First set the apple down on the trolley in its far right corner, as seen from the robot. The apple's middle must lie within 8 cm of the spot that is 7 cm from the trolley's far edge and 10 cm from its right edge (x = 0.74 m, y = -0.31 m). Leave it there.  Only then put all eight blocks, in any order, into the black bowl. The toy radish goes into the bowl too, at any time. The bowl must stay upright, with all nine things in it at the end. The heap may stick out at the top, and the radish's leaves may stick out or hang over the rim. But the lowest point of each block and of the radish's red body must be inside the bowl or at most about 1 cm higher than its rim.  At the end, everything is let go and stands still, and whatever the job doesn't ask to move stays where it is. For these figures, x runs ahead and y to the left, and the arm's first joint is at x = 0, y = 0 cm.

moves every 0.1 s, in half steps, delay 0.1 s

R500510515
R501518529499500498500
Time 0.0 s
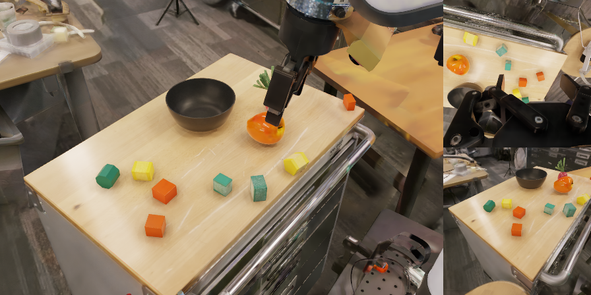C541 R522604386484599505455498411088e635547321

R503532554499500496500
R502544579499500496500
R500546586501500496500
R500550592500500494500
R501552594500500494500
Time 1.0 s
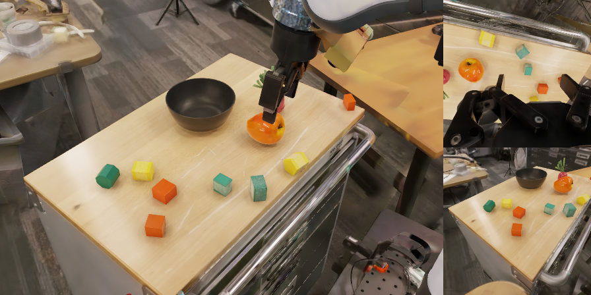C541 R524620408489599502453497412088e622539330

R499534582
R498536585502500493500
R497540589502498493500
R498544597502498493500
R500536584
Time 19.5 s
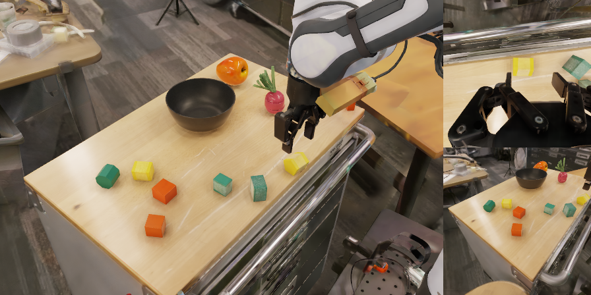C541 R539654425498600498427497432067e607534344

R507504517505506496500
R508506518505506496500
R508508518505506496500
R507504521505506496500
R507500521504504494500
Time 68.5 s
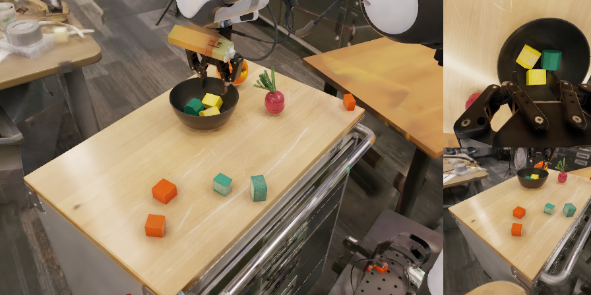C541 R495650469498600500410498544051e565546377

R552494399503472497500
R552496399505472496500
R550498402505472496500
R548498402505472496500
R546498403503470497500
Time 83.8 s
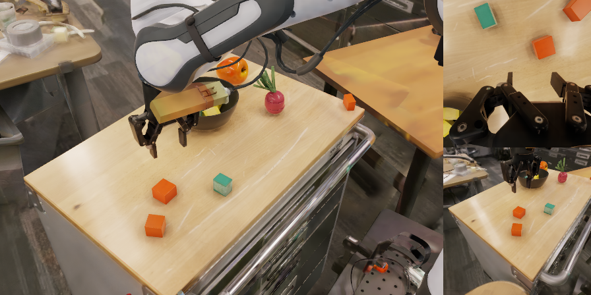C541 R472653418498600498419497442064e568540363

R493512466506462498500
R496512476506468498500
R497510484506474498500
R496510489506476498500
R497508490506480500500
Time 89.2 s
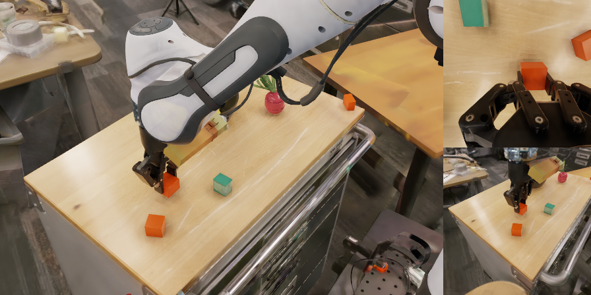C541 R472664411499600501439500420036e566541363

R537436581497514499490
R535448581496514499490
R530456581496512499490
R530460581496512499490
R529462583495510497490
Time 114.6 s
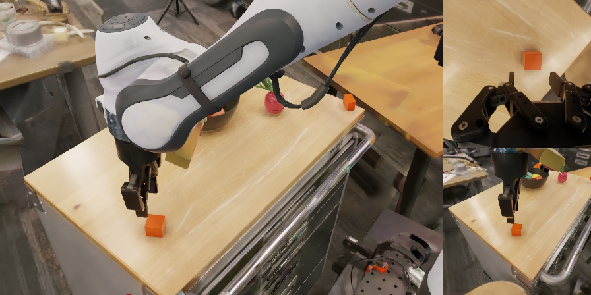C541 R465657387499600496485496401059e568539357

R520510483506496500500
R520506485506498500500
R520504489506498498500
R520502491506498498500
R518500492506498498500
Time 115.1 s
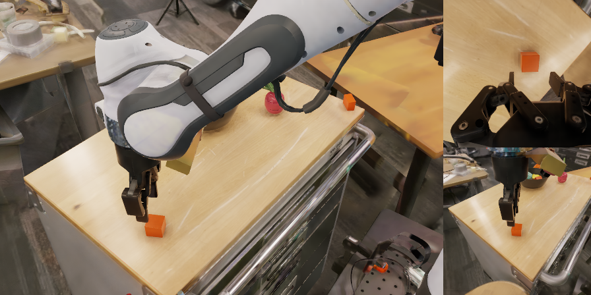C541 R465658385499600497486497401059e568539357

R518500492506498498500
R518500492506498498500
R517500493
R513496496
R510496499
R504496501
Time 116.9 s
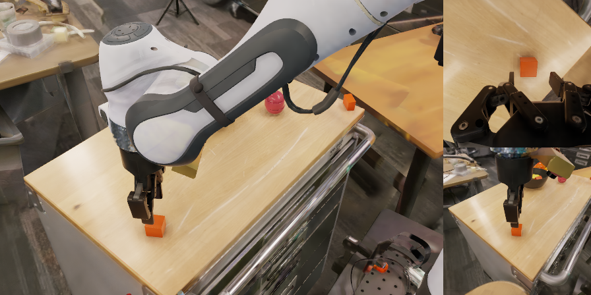C541 R468658384500600500487500401059e570538356

R500558500
R500566500
R501560502
R501548502
R499528503
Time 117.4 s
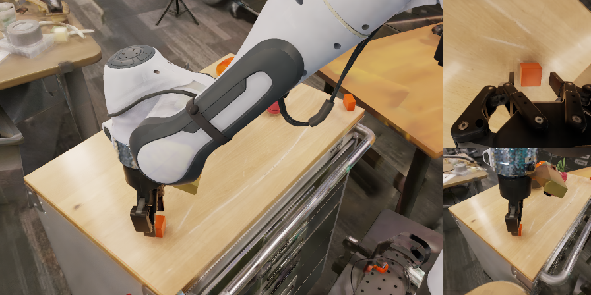C541 R468668384500600499487499401059e566540357

R499514503
R501504502500500500460
R501500502500500500460
R501500502500500500460
R501500502500500500460
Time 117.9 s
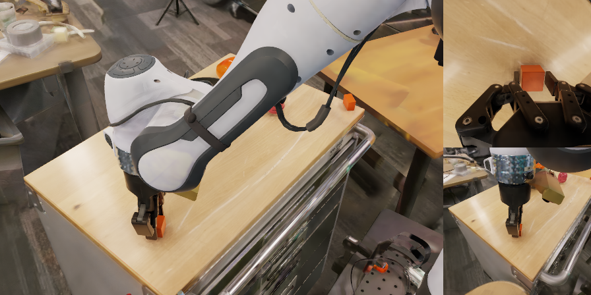C541 R467671384500600499487499401041e564541358

R501500502500500500463
R501500502500500500468
R501500502500500500468
R501500502500500500468
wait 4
R501484502
R501468502
R503456528500502500490
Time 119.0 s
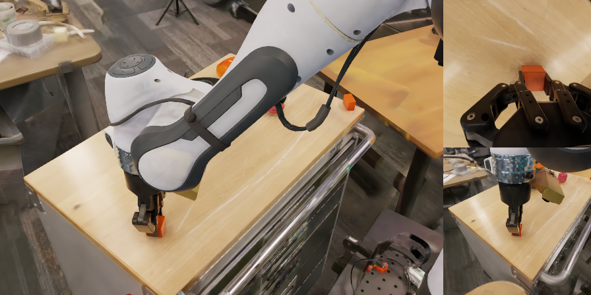C541 R467670384499600499487499401032e564541358

R507446554
R511448561
R515452571499502496490
R516458575
R515462579497502497490
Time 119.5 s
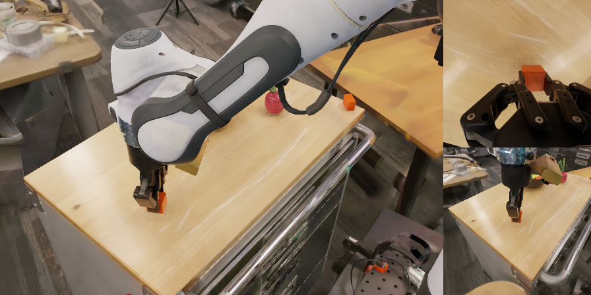C541 R468663397498600501483501401032e567540360

R511468560
R509470560496500495490
R507472561494500496490
R506472572494500496490
R502480558494498496490
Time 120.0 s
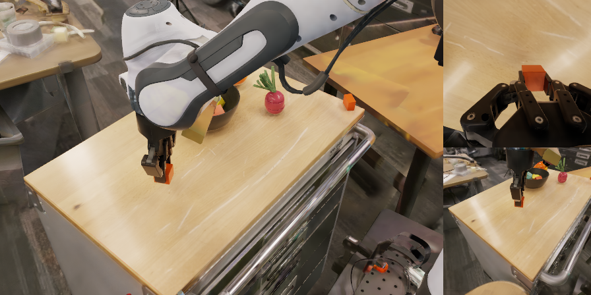C541 R470659410498600502480502402032e568540362

R501482563494498496490
R500484565492500496490
R499482576492500496490
R498484559493500498490
R497484562493500498490
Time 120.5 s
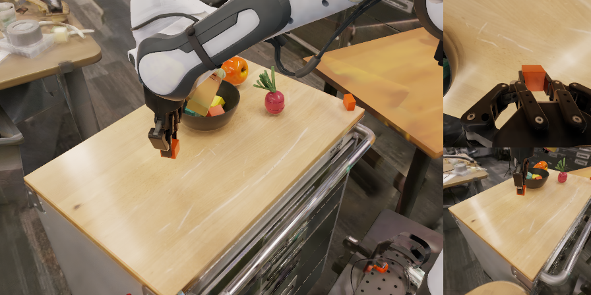C541 R472655427498600503477502403032e567542366

R496484564493500498490
R496482573491500499490
R495486556491498499490
R494486561491500499490
R491486564491500499490
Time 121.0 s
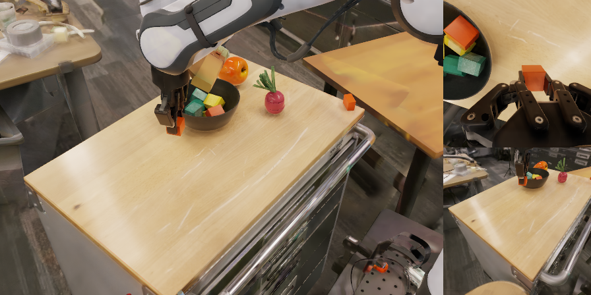C541 R474653440499600504475503403032e565544370

R492484574491500499490
R491488556489500499490
R490490560489500499490
R489490564490500501490
R489488575490500501490
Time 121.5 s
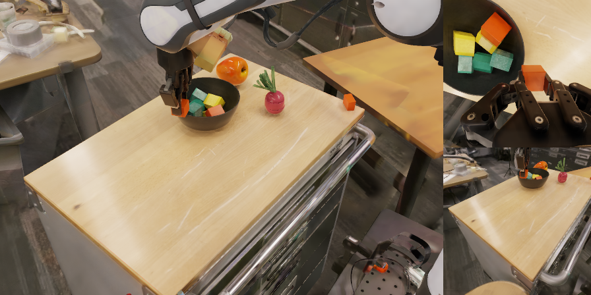C541 R476650454500600504472504404032e562547376

R489490556490500501490
R488492554490500501490
R486494549490498501490
R484492547490498501490
R484494537490498501490
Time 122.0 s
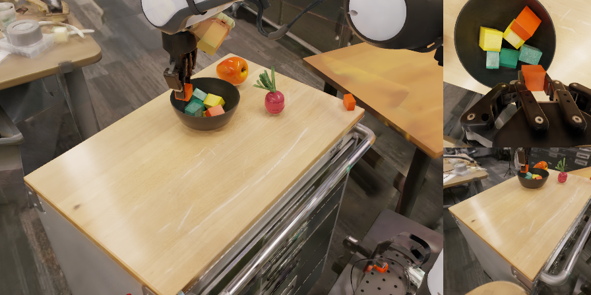C541 R477649467500600504470503405032e559552382

R485496530492498501490
R485498524492498501490
R485498519490496503490
R486498515490496503490
R487498513490496503490
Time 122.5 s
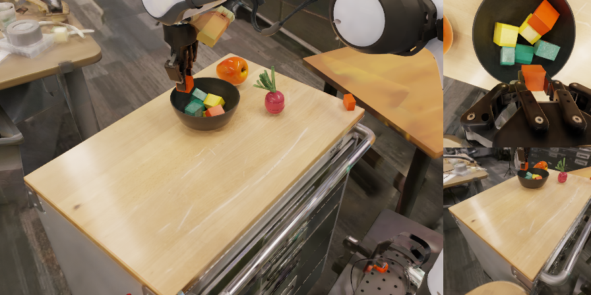C541 R477649474500600504469504405032e557556386

R487496506490496501490
R487500504490496501490
R486502502490496503490
R486504502492496502490
R487502498492496502490
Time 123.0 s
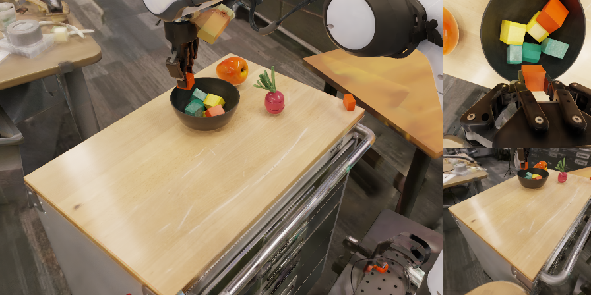C541 R477650478500600503468503405032e556558388

R487500494492496502490
R487496492492496502490
R487496492492496502490
R487496492490496503490
R488496489490496503490
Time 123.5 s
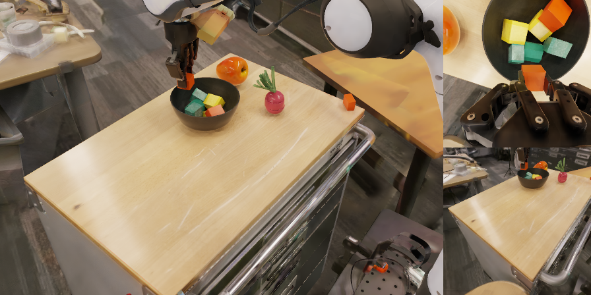C541 R477650478500600503468503405032e555559389

R491496492492496502490
R494498496
R497500497
hold
hold
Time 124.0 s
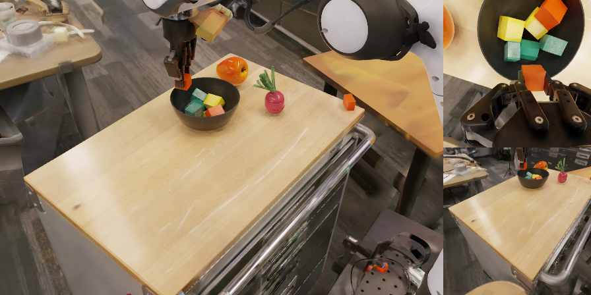C541 R476650477499600499470499405032e555560390

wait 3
R502516499
R504534499
R504544499
R502550499
R498548501
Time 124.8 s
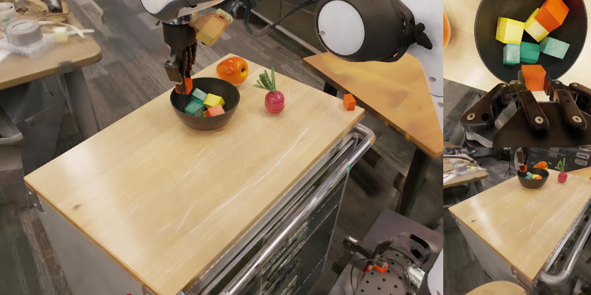C541 R476653477500600498470498405032e554561391

R496542501
R496528501
R496516501
R496508501506500504514
R496504501506500504512
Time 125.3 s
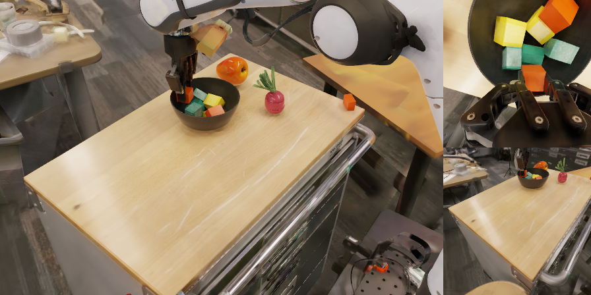C541 R476659477501600498470498405032e553563392

R499502498503500503512
R502500493501500502506
R502496493
R502494493
R500494494
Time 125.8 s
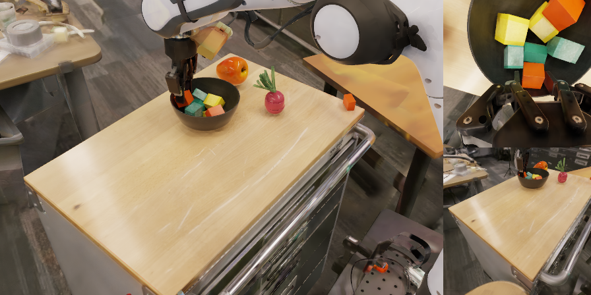C541 R476660478499600499470499405044e553563391

R501496496
hold
hold
hold
R499486503
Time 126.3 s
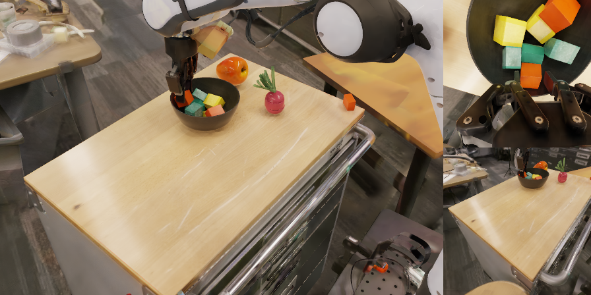C541 R476659477499600499470499405044e554561390

R499470503
R505434503500502500500
R511402503499504498500
R540406502499512496500
R568422503499522496500
R592446506496528495500
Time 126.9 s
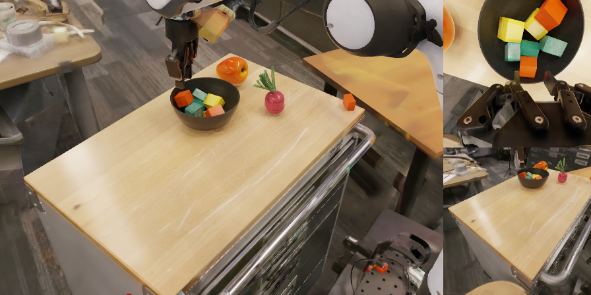C541 R477648478497600501468500405044e557558388

R584470500496526495500
R589480494494528496500
R590484492496530495500
R597482494497532497500
R580484495497526497500
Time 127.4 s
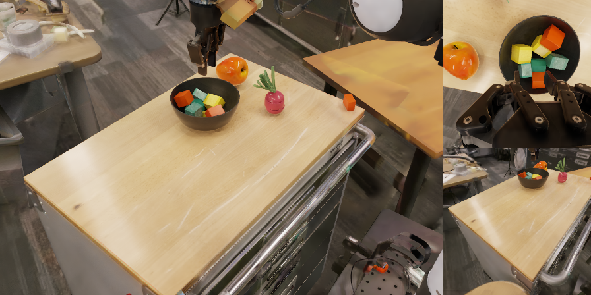C541 R492642480498600500455500411044e564551385

R583484496499528498500
R585488498500530500500
R592488500500532500500
R578490500500528500500
R578490502500528500500
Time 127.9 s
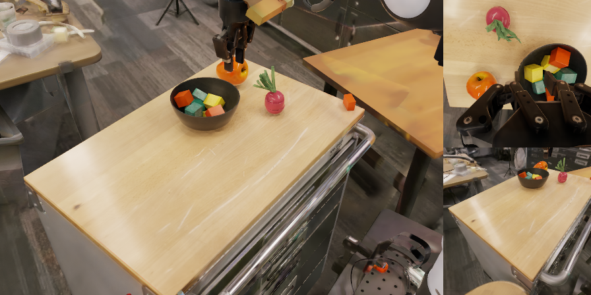C541 R508639480499600499442499419044e571546381

R581492503502530499500
R590494505502532499500
R575494503502528499500
R579494504502528499500
R582496505502530499500
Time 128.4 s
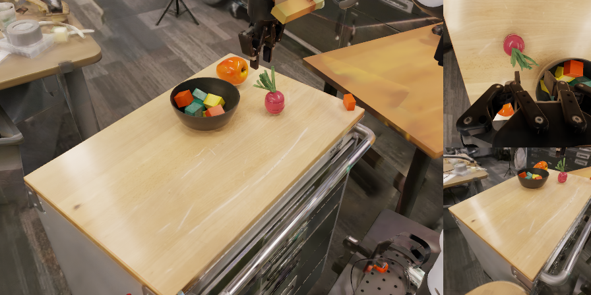C541 R525639481499600499429499430044e578542377

R592496506502532499500
R578496506501526497500
R580498506501526497500
R580500508501528497500
R591502508503532497500
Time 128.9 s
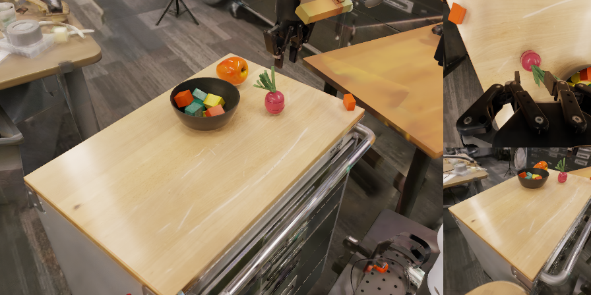C541 R540639481498600499419498441044e583539374

R576500509503526497500
R581502510503528497500
R583506509503528497500
R594510510503532495500
R579508510503526495500
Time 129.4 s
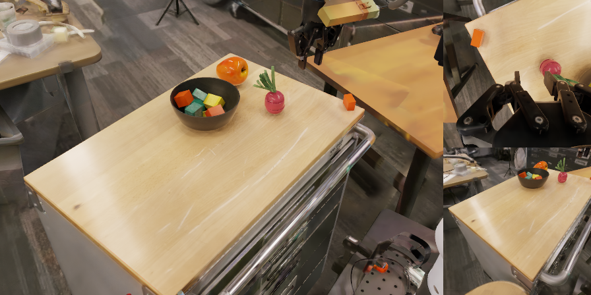C541 R553641482497600499412497453044e587538373

R579512510503526495500
R581516511503528495500
R590522513503530495500
R573518512501526496500
R566524510501524496500
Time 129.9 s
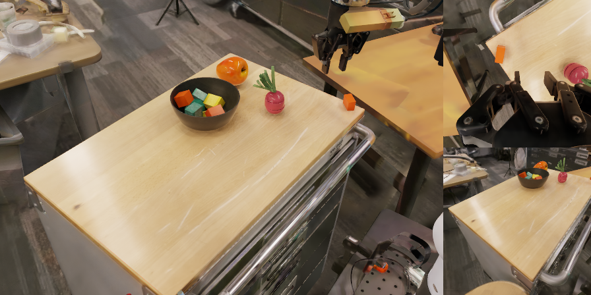C541 R570646483498600500405498469044e590538372

R556528511501524496500
R552532512503524495500
R542528514501520496500
R532530515501518496500
R525530517501516497500
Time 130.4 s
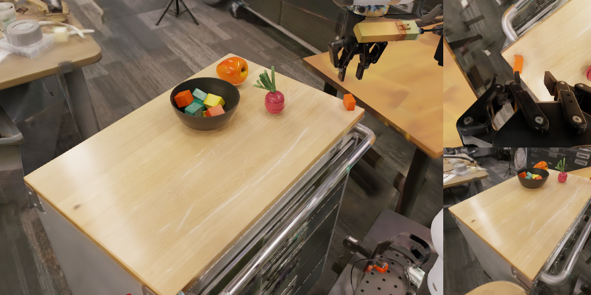C541 R578650482498600500402498479044e591538373

R519530519501514497500
R516526518501514497500
R514524518501512496500
R512518519501512496500
R511516520501510497500
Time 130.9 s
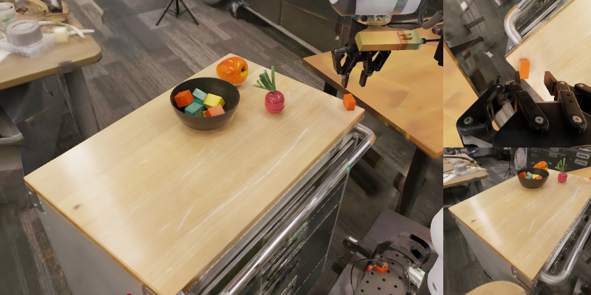C541 R580655482498600500401498484044e591538374

R510518518501508497500
R510518518501508497500
R508514518499506496500
R508508518499506496500
R506504519501506497500
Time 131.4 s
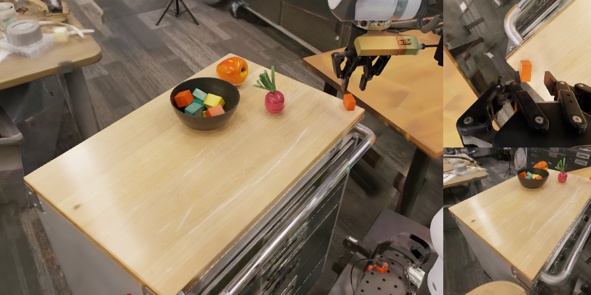C541 R581658482498600500401498486044e590539375

R507502521501506497500
R506502519501506497500
R506502517
R505502515
R502500512
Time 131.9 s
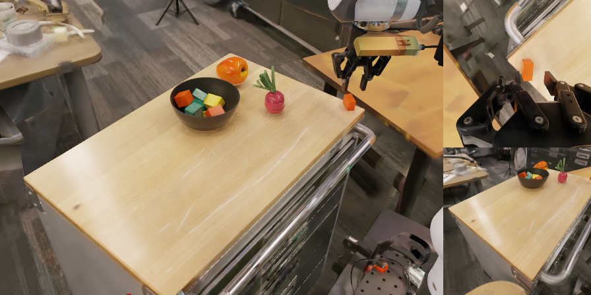C541 R581658483499600501401499488044e590539376

R501500508
hold
hold
R501498496
R501498496
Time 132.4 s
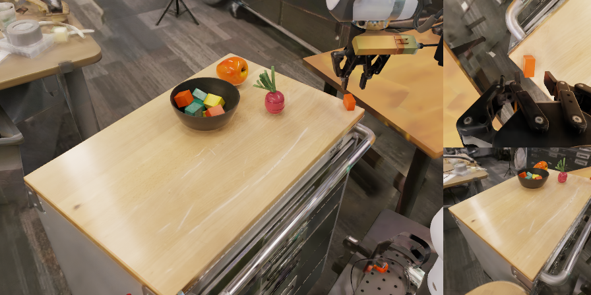C541 R581658485499600501401500489044e589540378

R501498496
R501498496
R501498496
R501498496
R501498496
R501498496
R498516494
R496536493
R496554493
R495566497500500500500
R495564504
R496556506
R494538508
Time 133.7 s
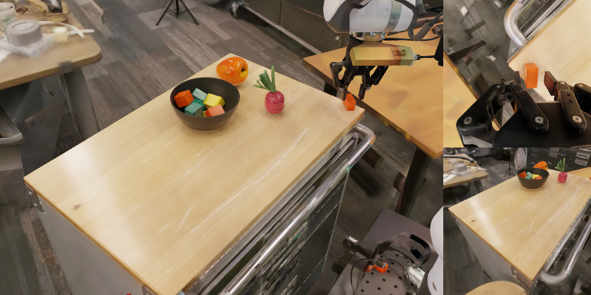C541 R582667483500600499400500491044e587541380

R496522508
R496512506504496501460
R496508506504496501460
R496506506505496503460
R496506506505496503469
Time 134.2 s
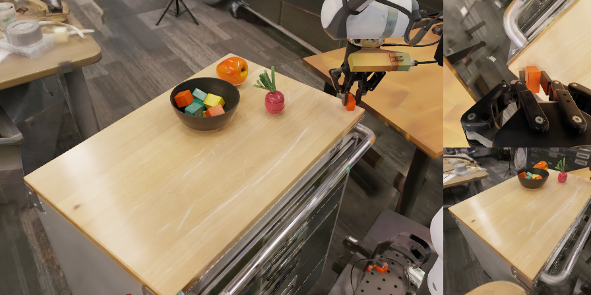C541 R581669484500600499400500490021e586542382

R495508504503496501479
R498508501503498501481
R497508499500500500481
R499508498500500500481
R499508496
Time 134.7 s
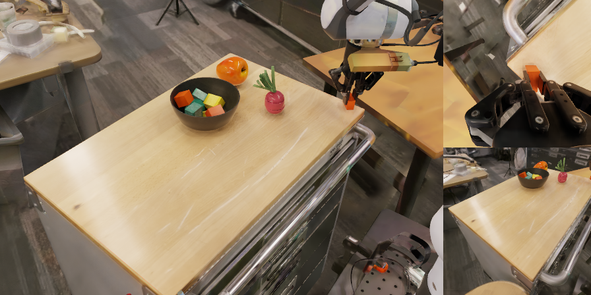C541 R581669485499600501401500489019e586542382

R499508496
R499508496
R499508496
R499492496
R499478496
R479450494500508500490
R460422492500516500490
R429396487500526500490
R407382480497534499490
R393380474494538496490
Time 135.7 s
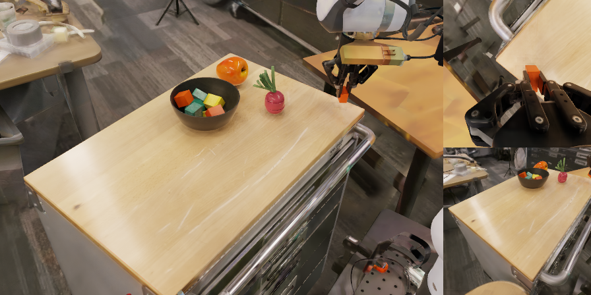C541 R574662485497600503400497496019e587541379

R388386473494540496490
R402404475494536494490
R418420480495534491490
R431430482495532491490
R462448487495524491490
